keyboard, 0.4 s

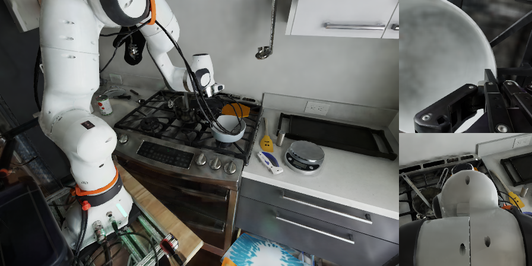R 46 554 833, 14 99 -3, -97 14 21, 5. Camera 656, -1 59 81, 100 2 0

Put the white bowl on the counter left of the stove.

> a66 r81 s8 e2 x5
